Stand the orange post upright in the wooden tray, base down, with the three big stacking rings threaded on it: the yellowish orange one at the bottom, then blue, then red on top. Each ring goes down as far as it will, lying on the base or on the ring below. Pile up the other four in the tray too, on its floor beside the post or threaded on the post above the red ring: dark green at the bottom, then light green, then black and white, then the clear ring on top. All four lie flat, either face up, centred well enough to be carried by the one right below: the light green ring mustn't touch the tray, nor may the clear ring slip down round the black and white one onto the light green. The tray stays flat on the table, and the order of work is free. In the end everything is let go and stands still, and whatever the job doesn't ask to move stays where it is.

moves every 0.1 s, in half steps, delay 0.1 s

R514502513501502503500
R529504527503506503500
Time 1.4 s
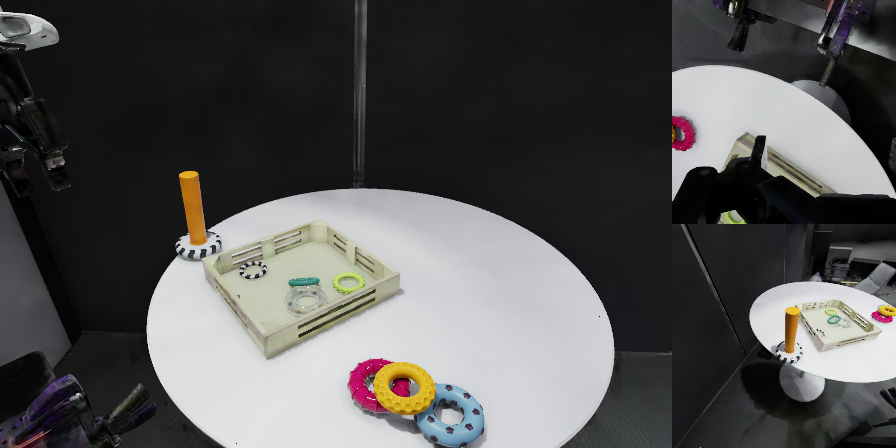C529 R407561377525595482415530543087e355470278

R551508547504510506500
R570508562504514508500
R581508572503514510500
R585510578503514510500
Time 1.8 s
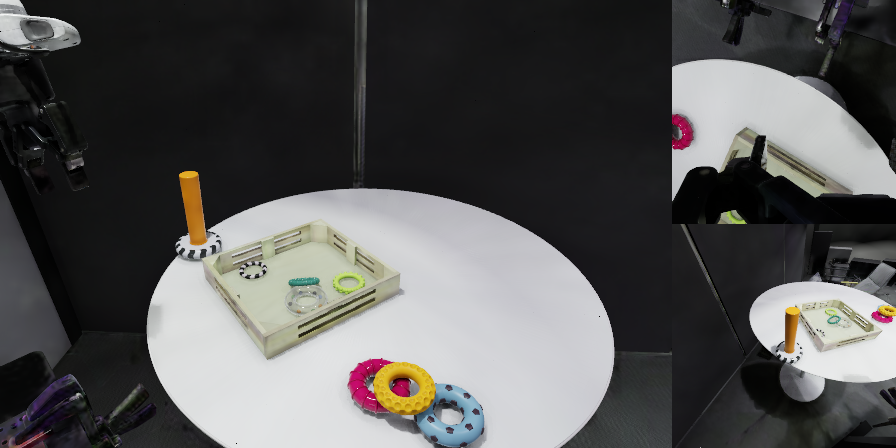C529 R412563382522596484416527547087e358467283

R587510580503514510500
R587510580503514510500
R567506565502512507500
R568506566502512505500
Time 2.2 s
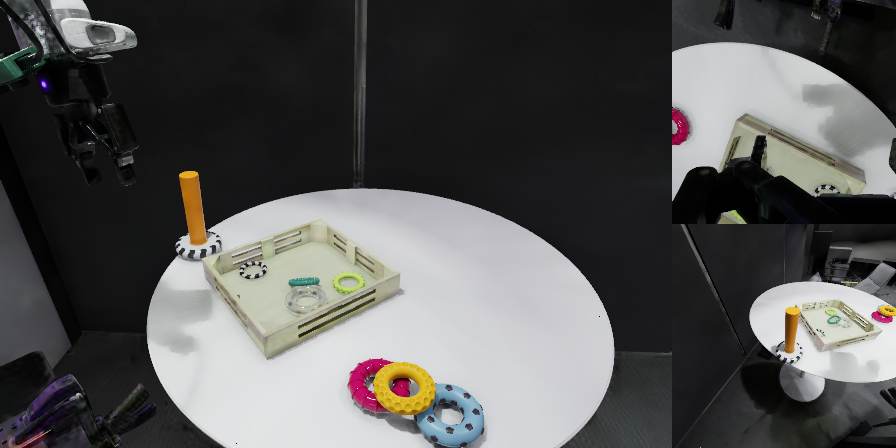C529 R423564391516598485418522554087e366462297

R570506568502514505500
R578506573504516506500
R568506561503512503500
R571508564502514505500
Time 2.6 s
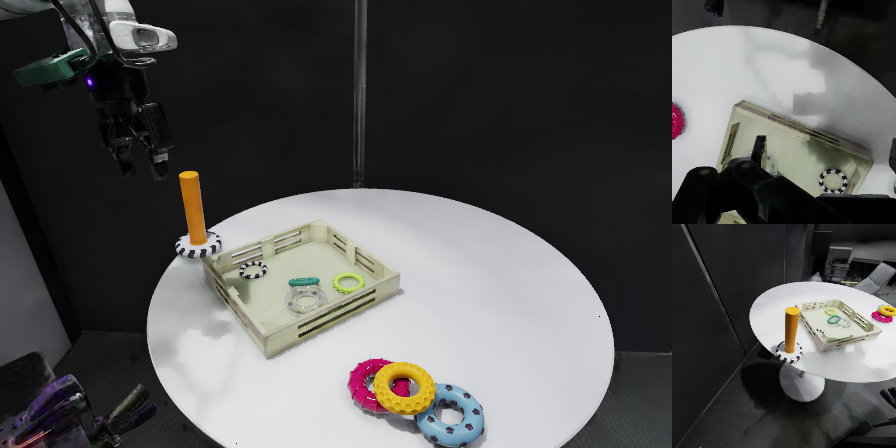C529 R432566399511598486421517558087e374460307

R574508568502514505500
R580508574504516506500
R570506562503514503500
R572508563503514503500
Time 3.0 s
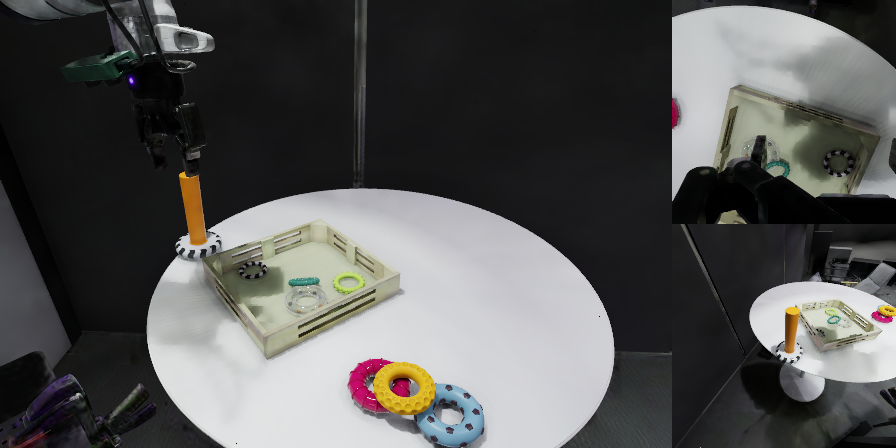C529 R440567407507599487424513563087e384460315

R575508566505514504500
R581508572504516506500
R570506562503514503500
R572508563502514505500
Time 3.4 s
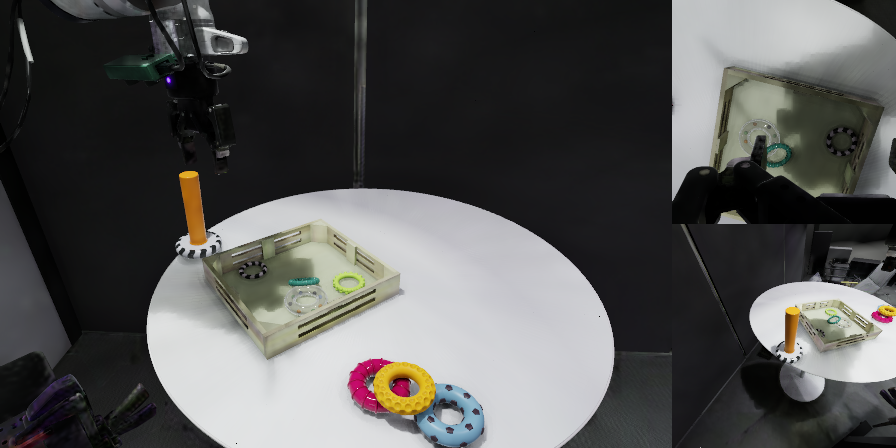C529 R449568415503599489427509568087e393462323

R573510563502514505500
R580508568502516505500
R568504555501514504500
R563504551500512506500
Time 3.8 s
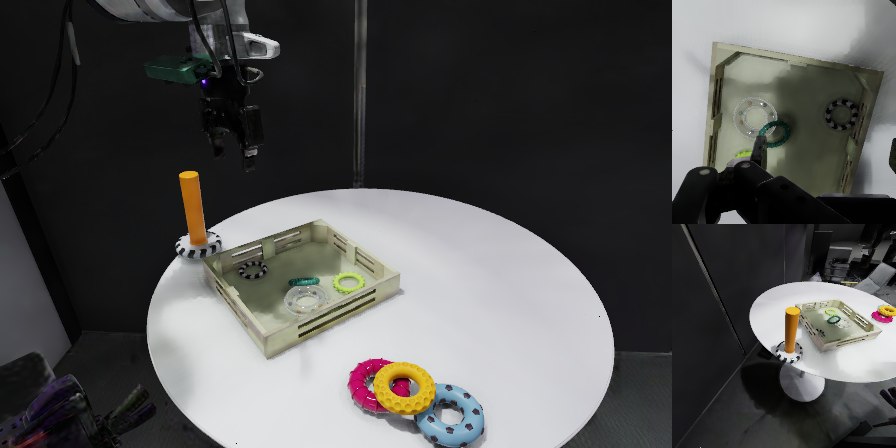C529 R458570424499600493431505572087e402465330

R557504545498512506500
R553502542498512506500
R548500538499512504500
R542500531499510504500
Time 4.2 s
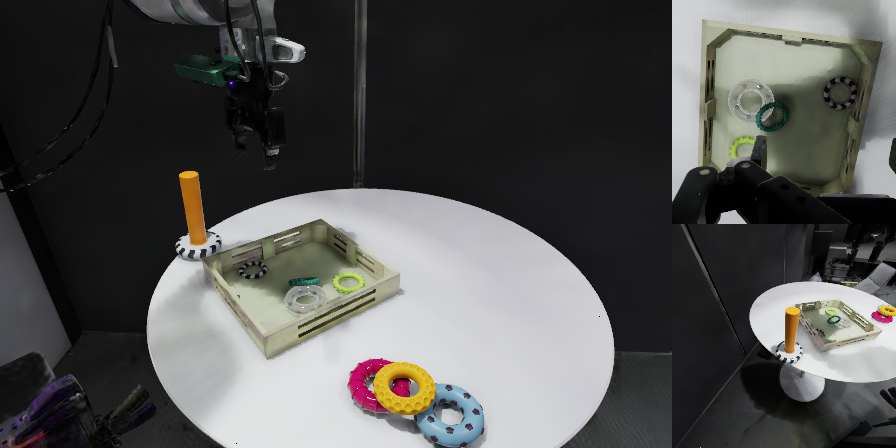C529 R466571430496600494434502575087e409469335

R534498524497508503500
R530496519497508503500
R526496515497506503500
R525496513497506501500
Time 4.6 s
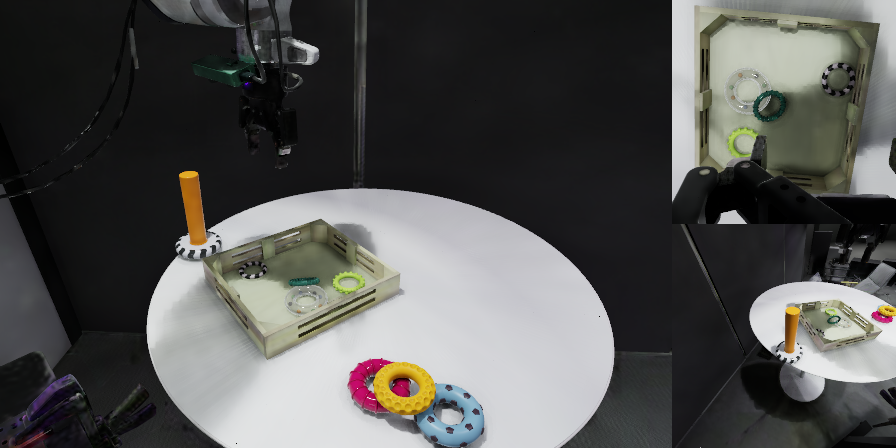C529 R470572434495600495436500577087e413472338

R523496512497506501500
R521496512497506501500
R518496508497506501500
R516494503496506501500
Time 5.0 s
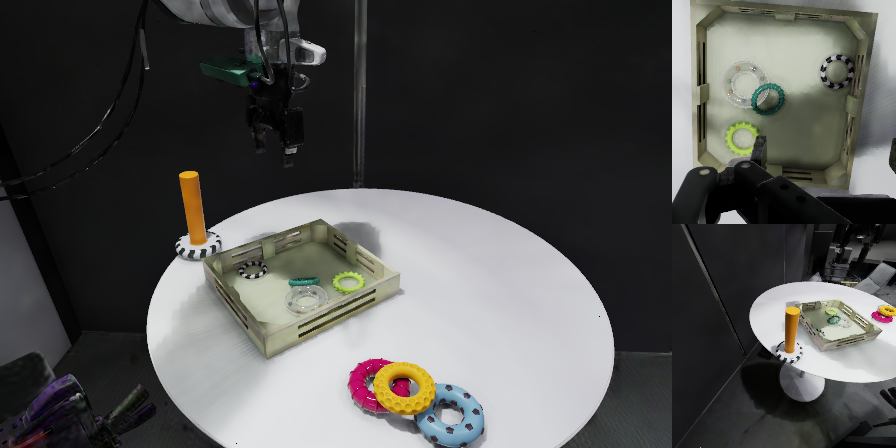C529 R472573436494600496437499577087e415474340

R511494499496506501500
R509494499496504501500
R508494496
R508494496
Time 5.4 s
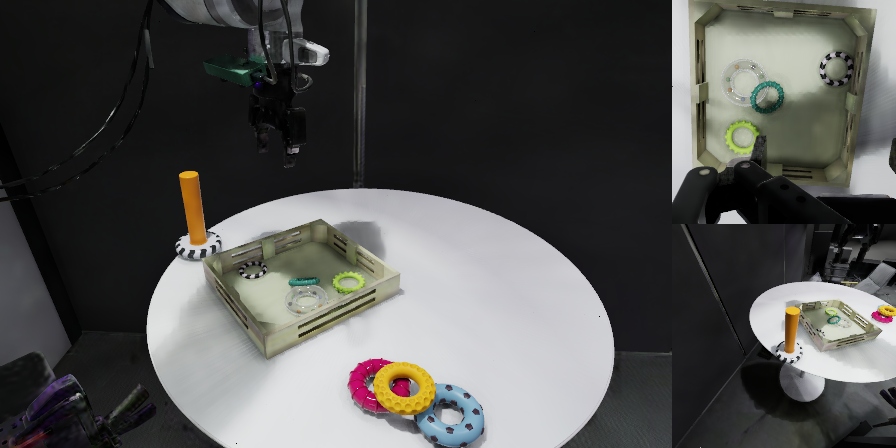C529 R473573437493600496438499578087e416475341

R507494498
R507496498
R504500499
hold
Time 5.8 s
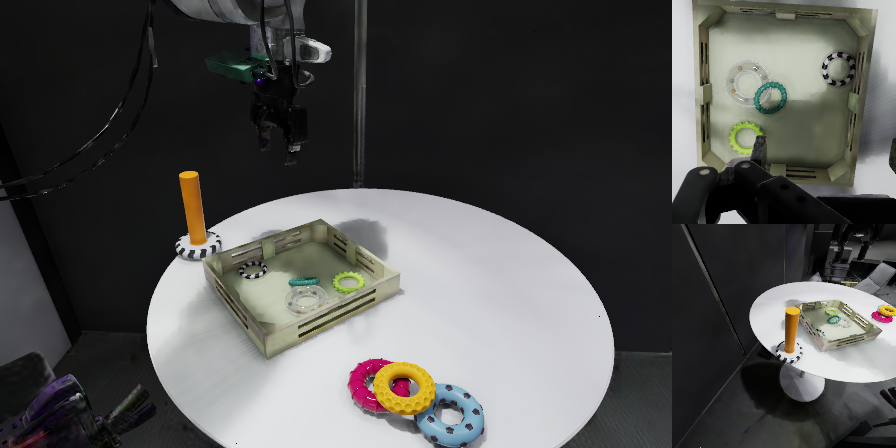C529 R474572437493600495439500579087e417475341

hold
hold
hold
hold
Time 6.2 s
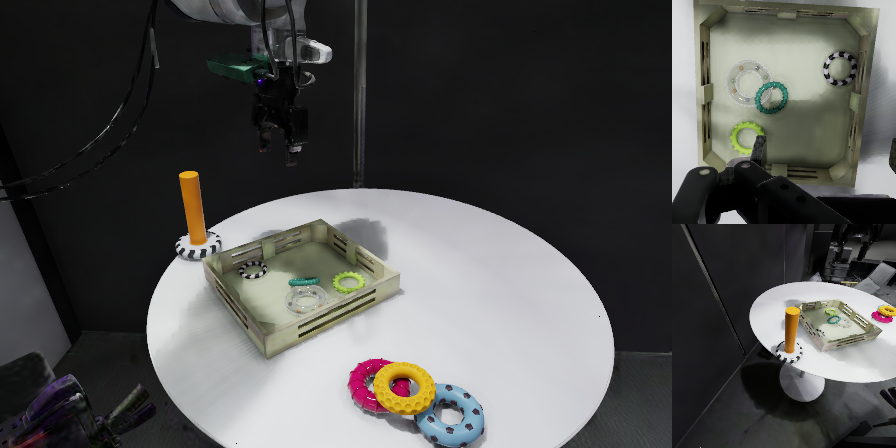C529 R474572437493600494439500579087e417475342

hold
R501508498502494501492
R503518497502486501492
R507540492503472499494
R513560487504458499500
R515578486507448498500
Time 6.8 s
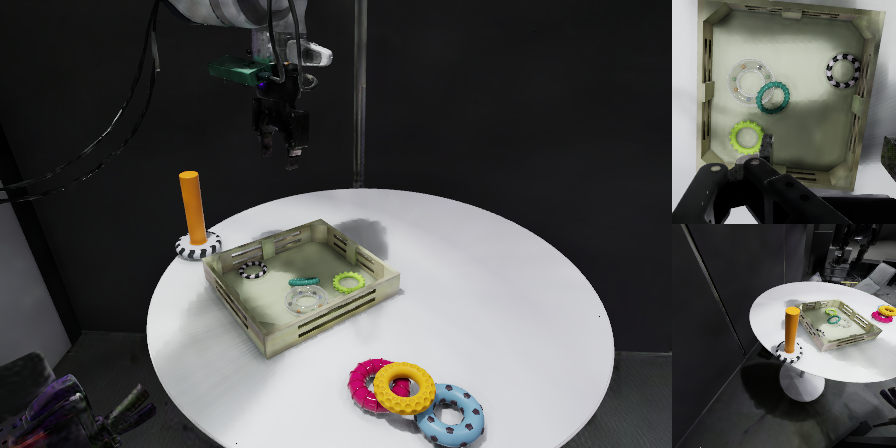C529 R474574436494600493434501575079e418476342

R516586484509442499500
R516590484509440499500
R513588486509438499500
R512584485509438499500
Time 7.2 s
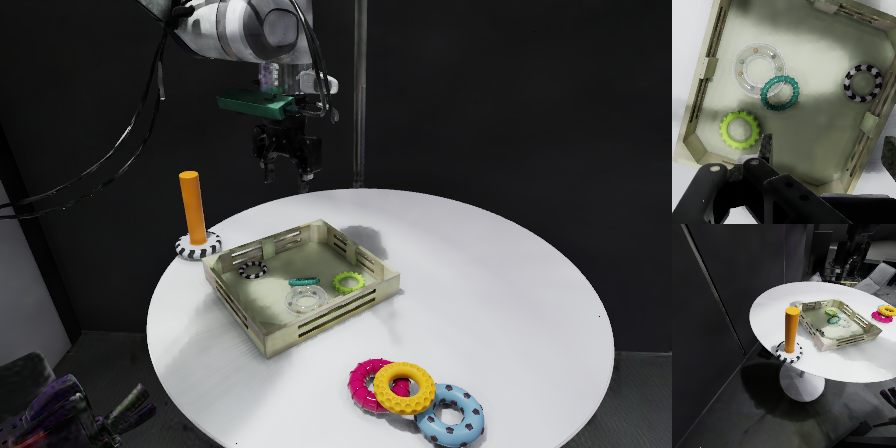C529 R477586434496600493417500556079e421478343

R511582487511438499500
R511582487511438499500
R512582485511438499500
R512582485511438499500
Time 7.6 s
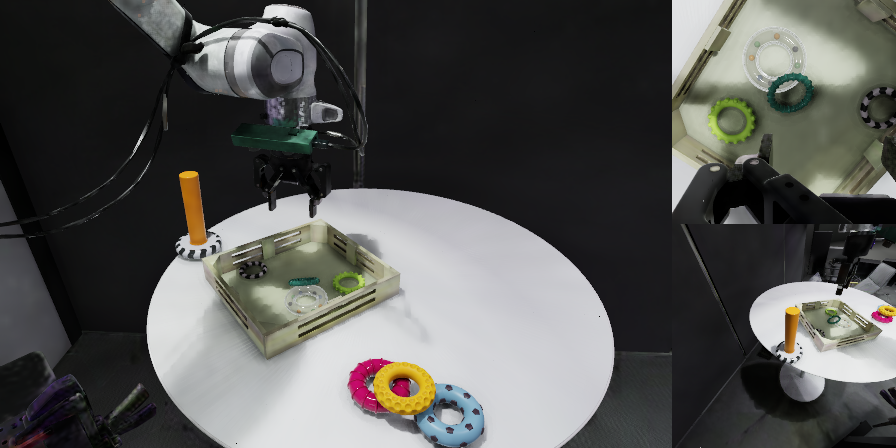C529 R480598432497600494405499530079e425481344

R509582486511438499500
R508580488511440499500
R508572490511444499500
R504556493511454499500
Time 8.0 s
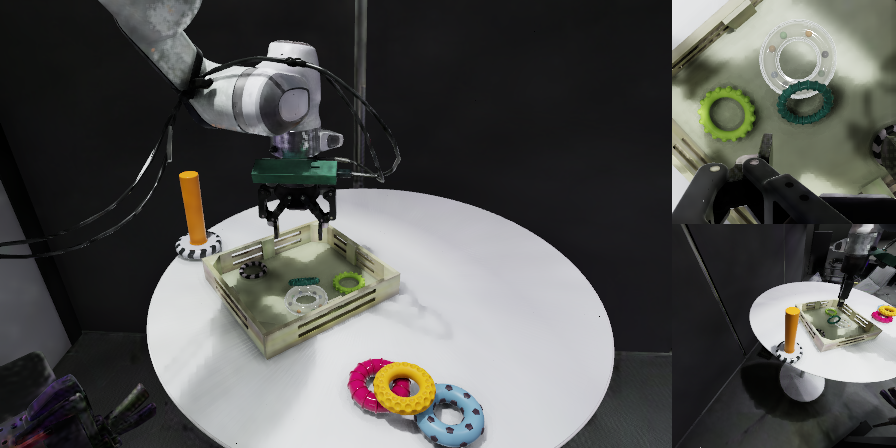C529 R483611429499600495400499502079e429485344

R502546494509460499500
R499536497509466499500
R498530499509470499500
R496520501509478499500
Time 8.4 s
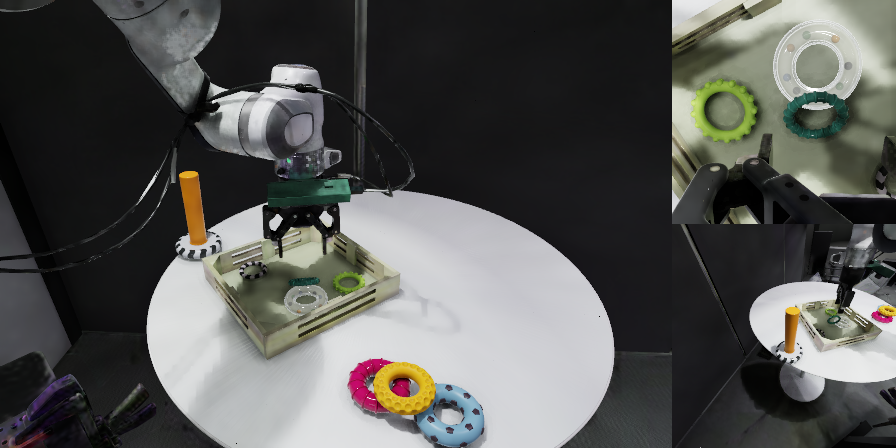C529 R484618428500600496401499484079e432488345

R496518501508484501500
R494518500508488501500
R494518500506492500500
R496520501506492500500
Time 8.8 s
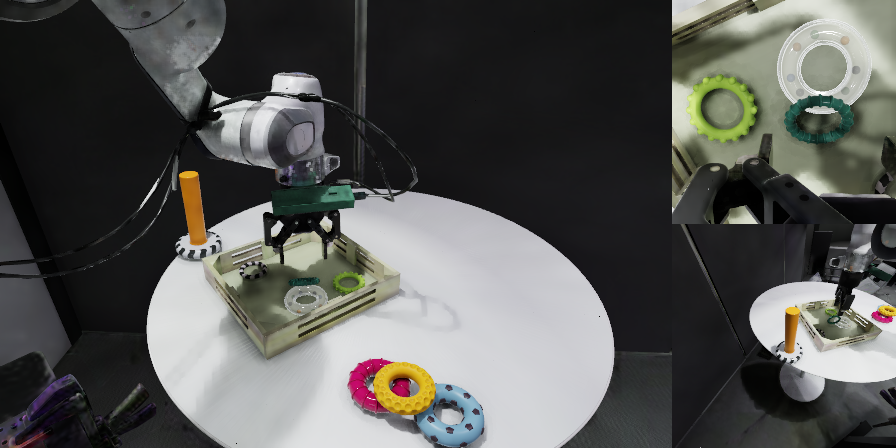C529 R484621428500600497402499479079e434489345

R496522501506494500500
R497516503507494498500
R497510501507494498500
R499504502507494498500
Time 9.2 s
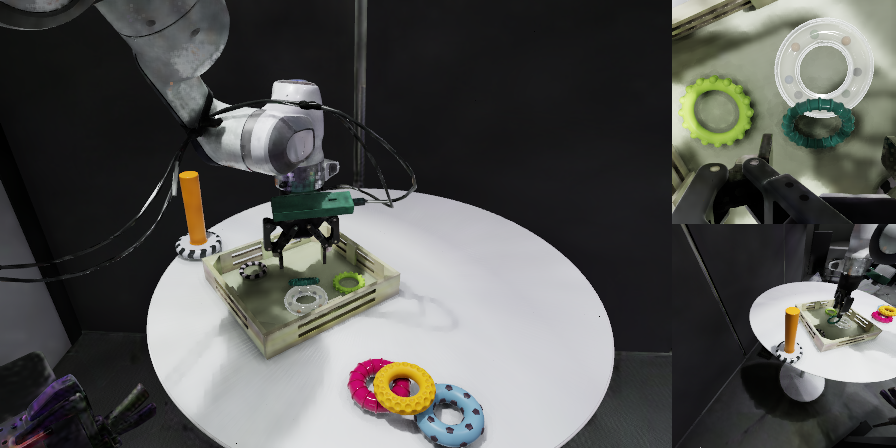C529 R484623428499600497402499478079e434490345

R499502502507496498500
R499502502507496498500
R500502500507496498500
R497502497504496499500
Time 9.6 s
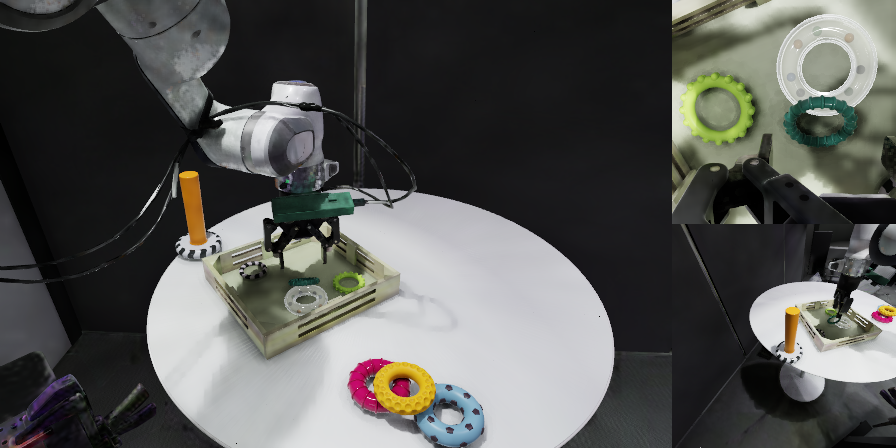C529 R484624428500600498402500478079e435491345

R496500494
R495498496
R496494499
R496494499
